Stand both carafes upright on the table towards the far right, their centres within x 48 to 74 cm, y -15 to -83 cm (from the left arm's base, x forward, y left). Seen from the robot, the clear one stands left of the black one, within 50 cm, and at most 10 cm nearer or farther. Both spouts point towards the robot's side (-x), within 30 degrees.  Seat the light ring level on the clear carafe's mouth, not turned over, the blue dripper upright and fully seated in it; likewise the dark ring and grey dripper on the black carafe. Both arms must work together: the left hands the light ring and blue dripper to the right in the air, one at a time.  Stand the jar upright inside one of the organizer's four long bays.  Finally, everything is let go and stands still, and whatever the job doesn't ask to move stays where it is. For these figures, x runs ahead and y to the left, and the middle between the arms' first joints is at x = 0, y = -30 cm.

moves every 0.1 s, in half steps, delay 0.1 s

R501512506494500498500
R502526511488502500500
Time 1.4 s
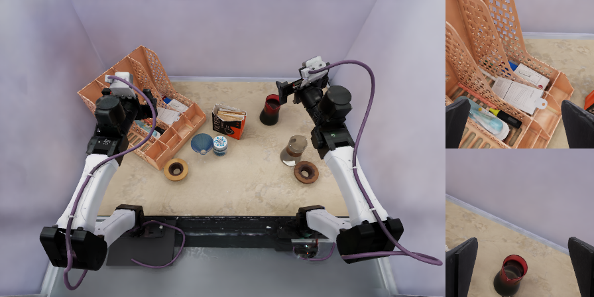C561 R557636393464493593591473533091 L436661388506520598600492495091

R504552524475504498500
R505572534465506499500
R504556527471504498500
R507550526469506500500
R512540526471508501500
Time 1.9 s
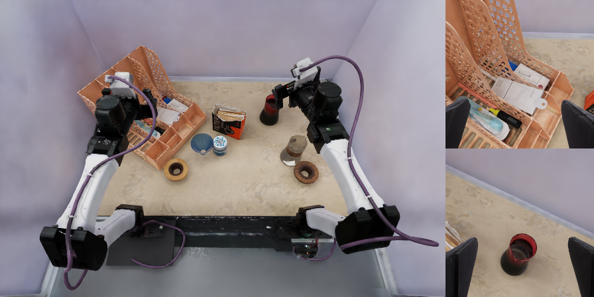C561 R556650397464512593590477537091 L436661388506520598600492495091

R512524526477510502500
R515540533471510501500
R515552533467512500500
R514540530471510501500
R515546533468512501500
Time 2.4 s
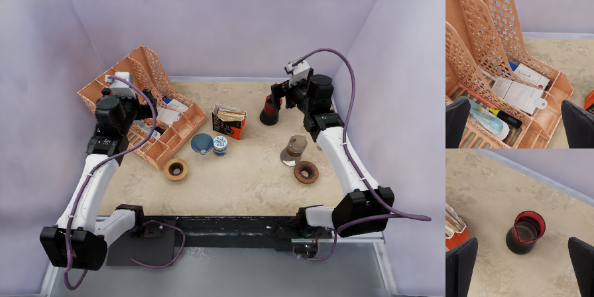C561 R557663402467532589590483539091 L436661388506520598600492495091

R516550531467512500500
R516536531473512502500
R515546533468512501500
R515552533467512500500
R513540532471512501500
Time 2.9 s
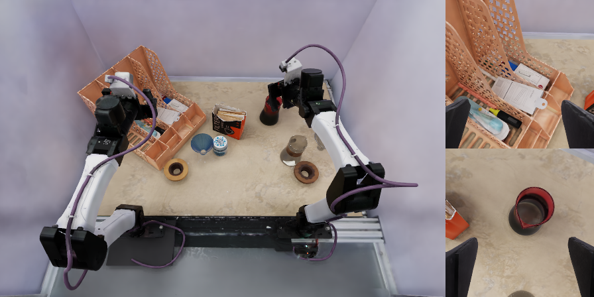C561 R558676407471552580592490539091 L436661388506520598600492495091

R513546532469512500500
R514546526469512500500
R514538530472512499500
R512524522481510500500
R511518516483510501500
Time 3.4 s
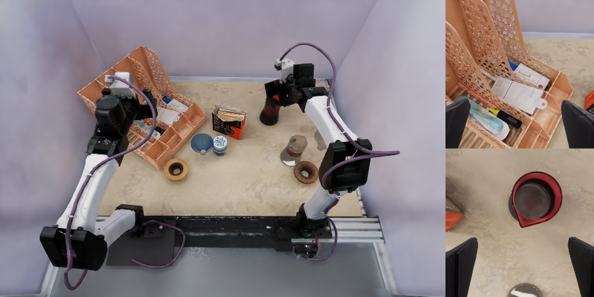C561 R560689413475568569593496537091 L436661388506520598600492495091

R510510514486508500500
R510504521490508501500
R512504519490508501500
R510506514491508499500
R508500514493508500500
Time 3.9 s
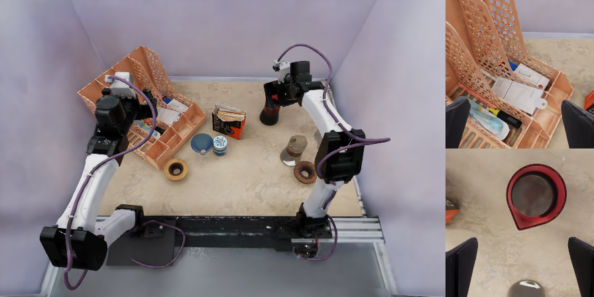C561 R560695415477575561593500536091 L436661388506520598600492495091

R508496514494508501500
R506496516494508501500
R506496516496508500500
R508492514497506501500
R508488510500506500500
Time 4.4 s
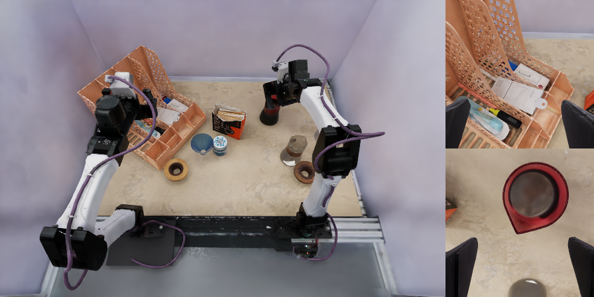C561 R561698416478579557594501534091 L436661388506520598600492495091

R506484509502506501500
R505480510503506502500
R505480510504506500500
R505480510504506500500
R505482510
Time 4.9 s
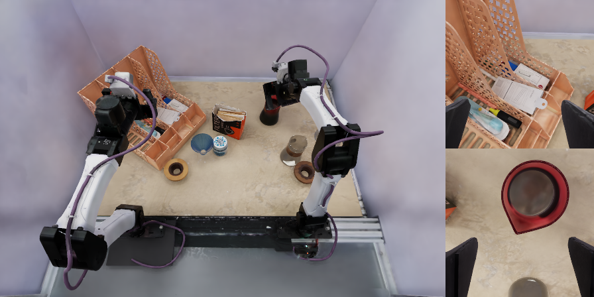C561 R561699416479580557594501534091 L436661388506520598600492495091

R505486508
R502494504
hold
hold
hold
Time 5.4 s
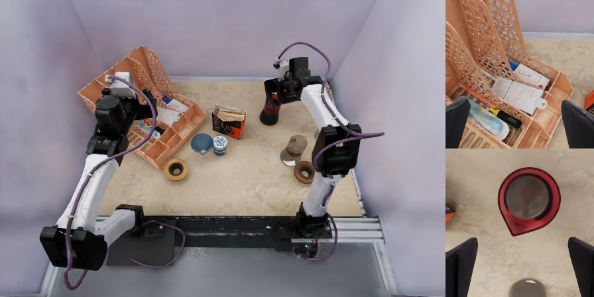C561 R562696417480579559595501531091 L436661388506520598600492495091

hold
R502520504
R506538506
R505560518
R503574525
R502566523
R496554526
R492538528
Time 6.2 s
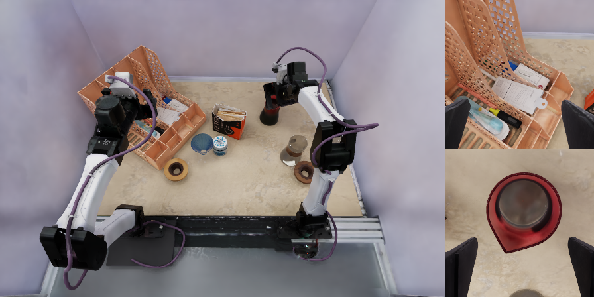C561 R562705420481580557595501531091 L436661388506520598600492495091

R491528532
R490524531
R490510527
R490498527509498501500
R492492528509498501500
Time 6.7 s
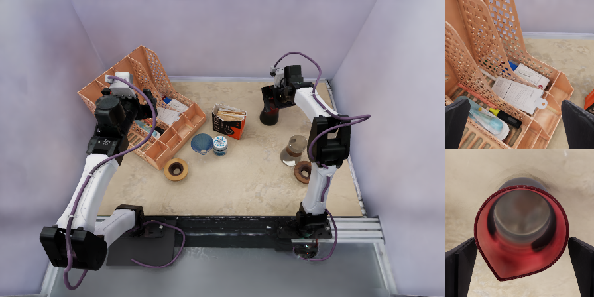C561 R562712423481581555595502531091 L436661388506520598600492495091

R491494530509498501500
R491502530506498502500
R490506527506498502500
R492502521506498502500
R492496516506498502500
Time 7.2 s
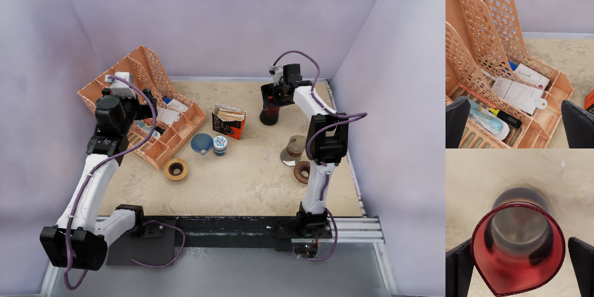C561 R562713426481581556595502531091 L436661388506520598600492495091

R491490514506498502500
R491488514507498500500
R493490512506498502500
R494494510506498502500
R492494509
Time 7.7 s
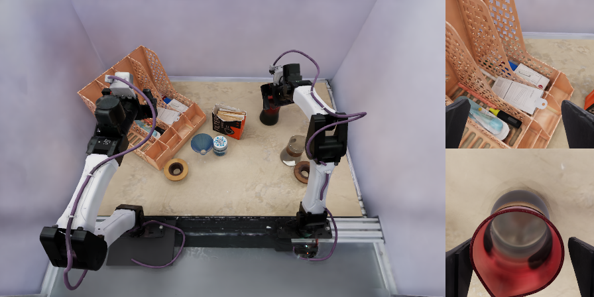C561 R562713427481580556595501530091 L436661388506520598600492495091

R493496507
R495498504
R496502500
R497502498
R498504496
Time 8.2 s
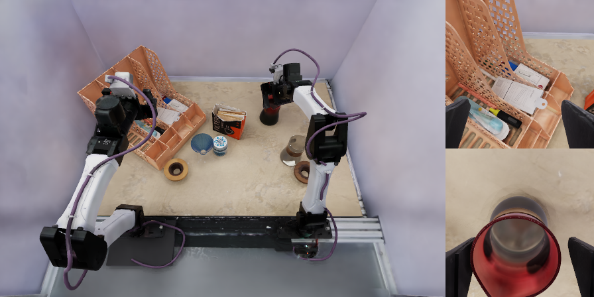C561 R561712429480578559595501531091 L436661388506520598600492495091

R498504496
R499504494
R500504496
R500504496
R500504496
R500504496
R500504496
R500504496
R500504496
R500504496
R500504496
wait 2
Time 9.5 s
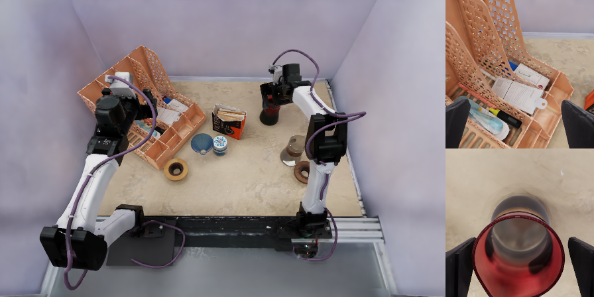C561 R561713428480579558595501531091 L436661388506520598600492495091

hold
R502496501
R502496501500500500460
R502496501500500500460
R502496501500500500469
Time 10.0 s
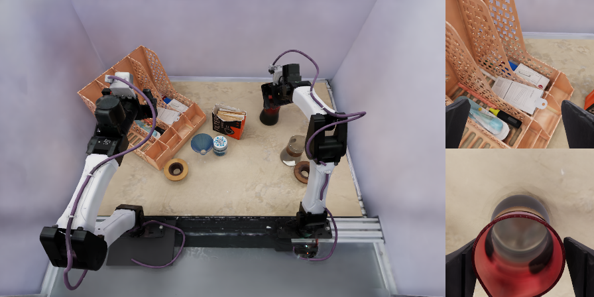C561 R561713428480579558595501531076 L436661388506520598600492495091

R501496503500500500479
R501496503500500500479
R501496503500500500479
R501472503
R501450503
R511426502
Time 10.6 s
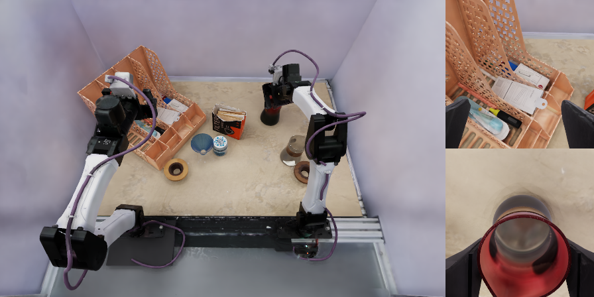C561 R561713427480580557595501531072 L436661388506520598600492495091

R522408507
R552428504504496500490
R573452497504492500490
R583472493503492499490
R592476492504492500490
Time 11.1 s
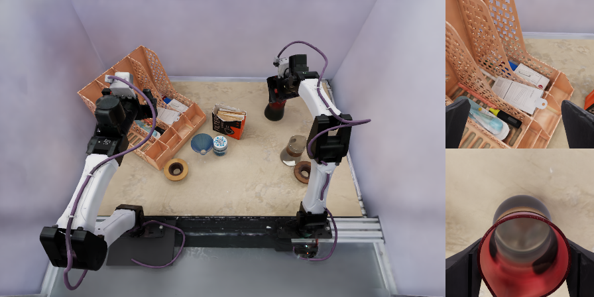C561 R567704428480580556595502532072 L436661388506520598600492495091

R584474494506488502490
R581472495508484503490
R579474495508482503490
R585474497510482504490
R583472500511484502490
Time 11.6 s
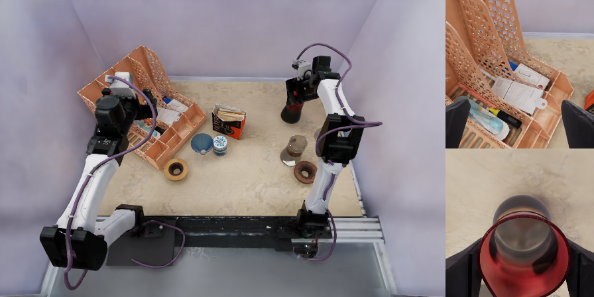C561 R585705425479582554594502534072 L436661388506520598600492495091

R571486504511484502490
R553502505508484503490
R533514507505486503490
R515522507504488505490
R502518508507490504490
